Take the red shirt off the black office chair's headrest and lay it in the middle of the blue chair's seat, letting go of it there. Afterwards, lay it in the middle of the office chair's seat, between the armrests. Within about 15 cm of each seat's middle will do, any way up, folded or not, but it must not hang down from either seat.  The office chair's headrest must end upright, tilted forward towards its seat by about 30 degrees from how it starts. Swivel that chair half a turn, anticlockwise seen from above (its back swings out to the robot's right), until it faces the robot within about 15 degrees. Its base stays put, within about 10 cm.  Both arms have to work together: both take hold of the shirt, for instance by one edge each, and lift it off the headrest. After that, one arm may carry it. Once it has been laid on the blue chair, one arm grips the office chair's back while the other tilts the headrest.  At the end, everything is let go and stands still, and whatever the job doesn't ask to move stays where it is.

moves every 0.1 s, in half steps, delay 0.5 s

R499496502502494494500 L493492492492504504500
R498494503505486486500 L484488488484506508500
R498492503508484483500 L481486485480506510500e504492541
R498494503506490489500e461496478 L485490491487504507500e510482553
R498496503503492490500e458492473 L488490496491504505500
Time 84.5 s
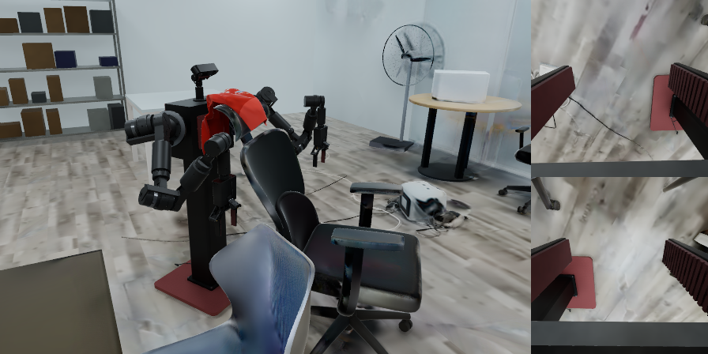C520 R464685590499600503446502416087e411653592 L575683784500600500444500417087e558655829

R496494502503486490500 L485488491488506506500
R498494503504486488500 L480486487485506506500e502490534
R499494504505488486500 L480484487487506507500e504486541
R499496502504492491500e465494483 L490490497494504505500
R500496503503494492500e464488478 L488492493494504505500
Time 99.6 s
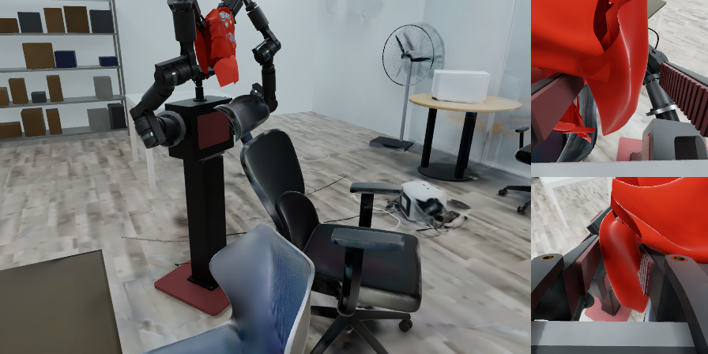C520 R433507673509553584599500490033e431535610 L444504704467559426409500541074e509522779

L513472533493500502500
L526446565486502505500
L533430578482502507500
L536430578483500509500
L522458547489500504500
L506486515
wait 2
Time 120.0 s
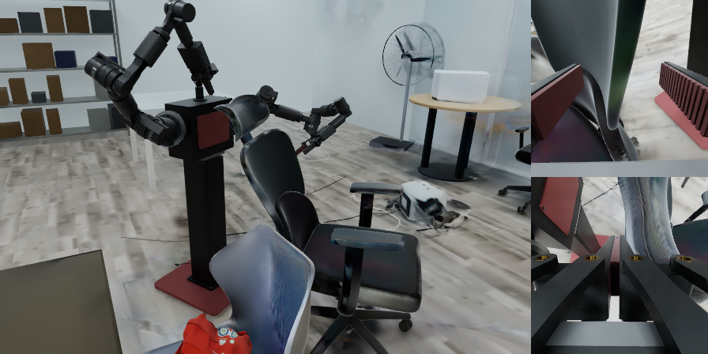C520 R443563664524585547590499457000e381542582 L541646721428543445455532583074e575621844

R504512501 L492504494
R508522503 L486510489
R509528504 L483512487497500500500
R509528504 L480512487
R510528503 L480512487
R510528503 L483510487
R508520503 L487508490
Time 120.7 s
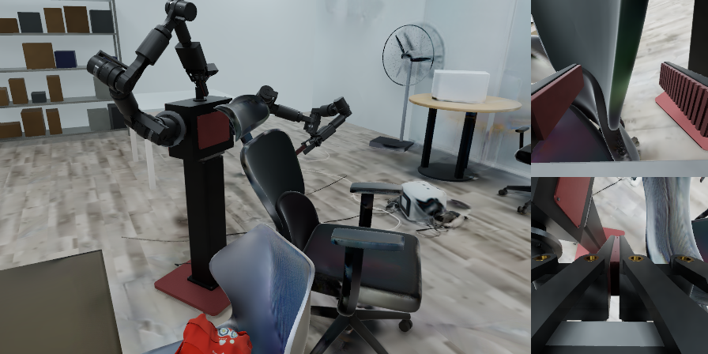C520 R440565666520587546591500460000e383541584 L540645721429542444454532583074e575622843

R506520502e510508493 L486508489
R506524502e509512492 L483510487
R508530503 L481512485
R508528503 L483512487
R506528502 L483512487
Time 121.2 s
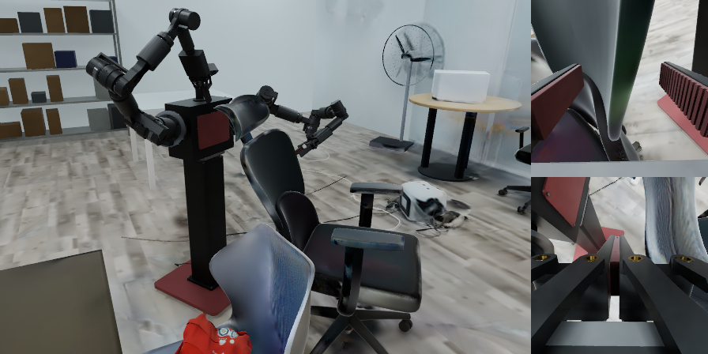C520 R442572667520587546591500460000e382543582 L536648717428541444454533583074e574624842

R507528500 L481512485
R506522502 L485508491
R502510501 L492502497500498500493
L500500500500498500493
L502502501500500500486
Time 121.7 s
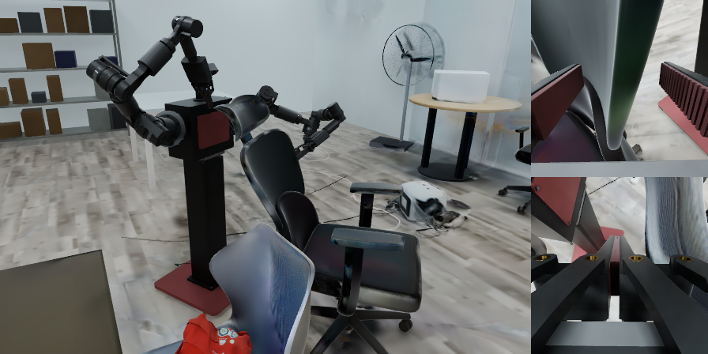C520 R444578668520587546591500460000e383546580 L532650714428541444454533583074e574625840

L500502500500500500486
L500500500500500500486
L500500500500500500486
L500500500500500500486
L500500500500500500486
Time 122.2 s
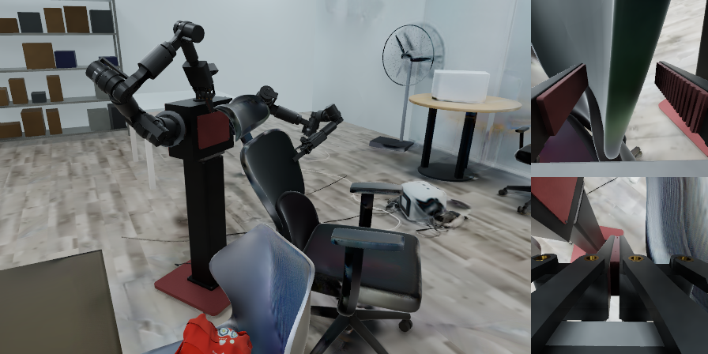C520 R445582668520587546591500460000e382547579 L529652712429541444454533582065e574626840

L500500500500500500486
L500500500500500500486
L500500500500500500486
L500500500500500500493
L500500500498500499493
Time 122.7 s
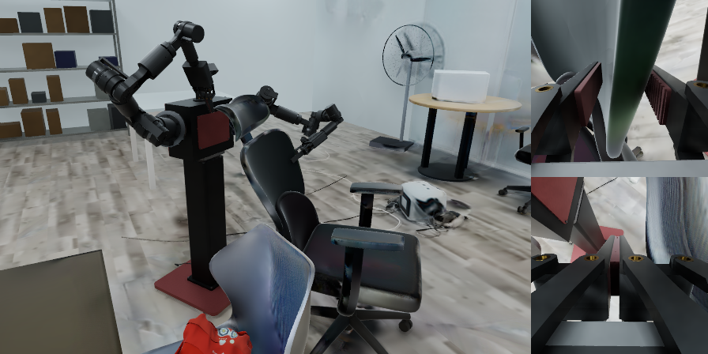C520 R445582668520587546591500460000e382547579 L529651712429541443453533582039e574626840

R511500496 L500500500500500500493
R522500491
R524500491
R522500494
R519500495
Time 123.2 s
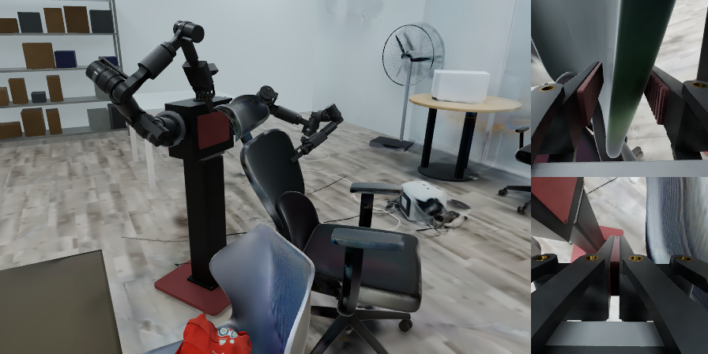C520 R445582668520587546591500460000e382547579 L529651712429541443453533582037e574626840

R518500493
R518500493
R516502495
R516502495e517502501
R516502495e517502501
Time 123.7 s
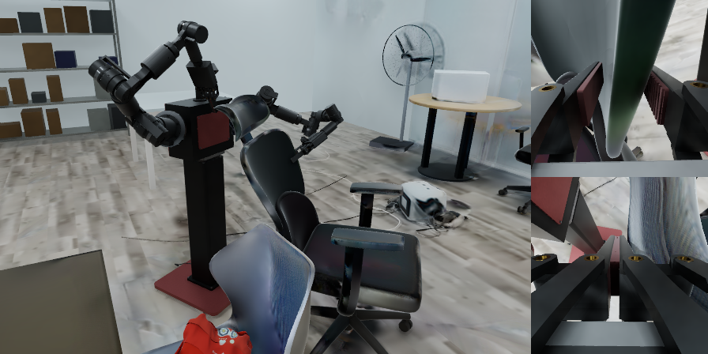C520 R449581667520587546592501460000e384547579 L529651712429541443453533582037e574626840

R515502494
R513502493
R512502494
R512502494
R511502496
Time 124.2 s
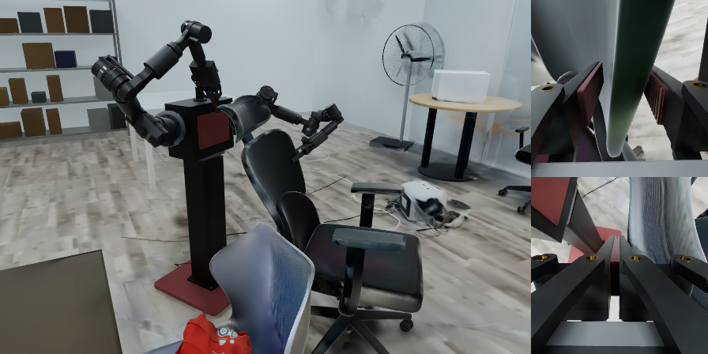C520 R452581666519586546592501460000e386546580 L530651711430541442453534582037e574626840

R509502495
R509502495
R508502496
R508500496
R508500496
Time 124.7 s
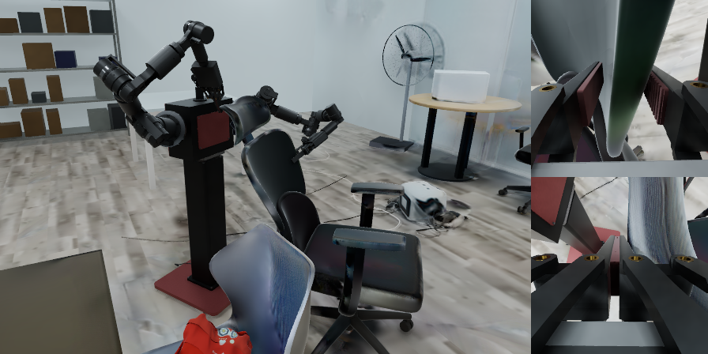C520 R455581665520586546592500460000e387547580 L530651711430541442453534581037e574626840

R508502496
R508502496
R508502496
R508502496
R507502498
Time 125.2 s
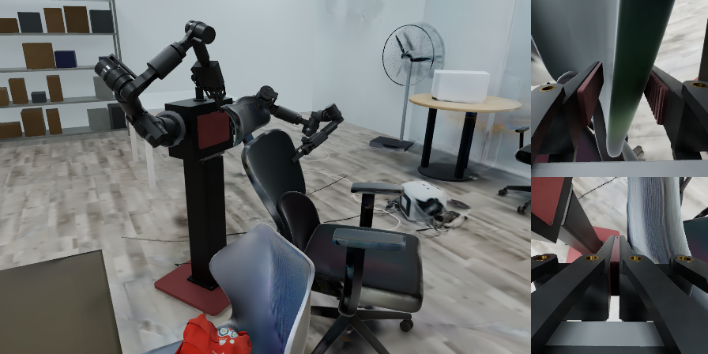C520 R456581664520586546592500460000e388546580 L530651711430541442453534582037e574626840

R507500498
R508500496
R505502496
R504502498
hold
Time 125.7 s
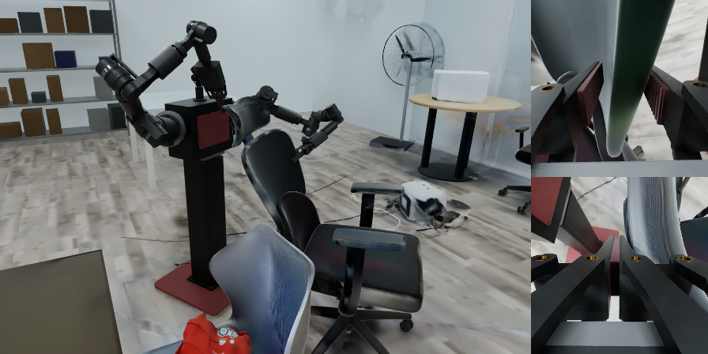C520 R457581664520586546592500460000e389546580 L530651711430541442453534582037e574626840

hold
hold
R504500498
R505500496
R508500496
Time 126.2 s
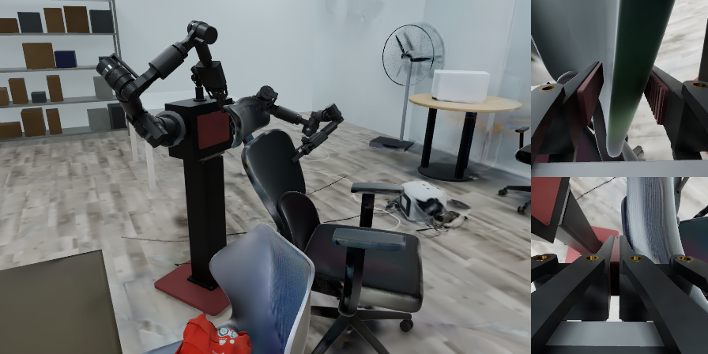C520 R458581664520586546592500460000e389546580 L530651711430541442453534582037e574626840

R508500496
R508502496
R507502498
R507500498
R508500496
R508500496
R505500496
hold
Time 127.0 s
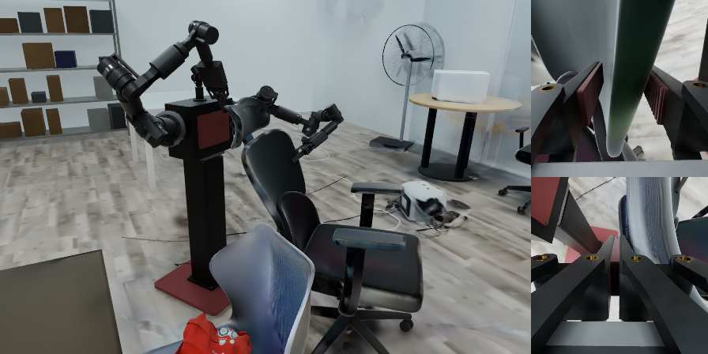C520 R459581663520586546592500460000e390546580 L530651711430541442453534582037e574626840

hold
hold
hold
hold
hold
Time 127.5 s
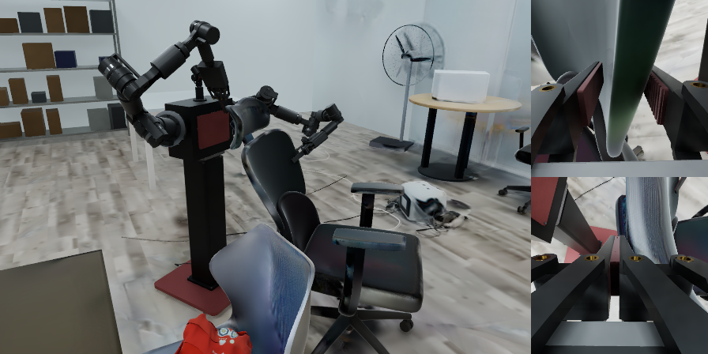C520 R460581663520587546592500460000e390545581 L530651711430541442453534582037e574626840

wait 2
R481464498
R460426500
R461402488
R471398475
R475400461
R475406451
R474412442
R475414438
R485450463
R496484492
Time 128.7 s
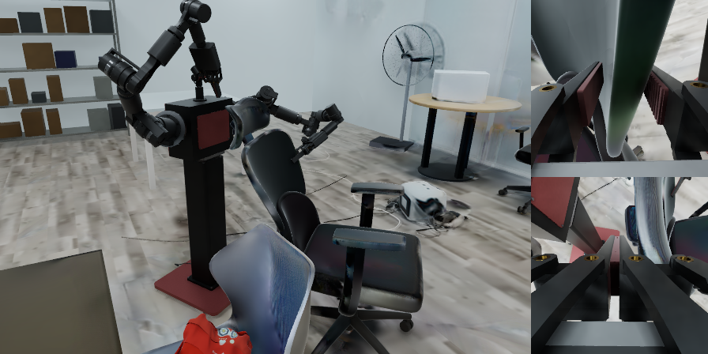C520 R453562658519587546591501459000e392540585 L530651711430541442453534582037e574626840

hold
hold
hold
L490500493500498500490
L482500484500494500490
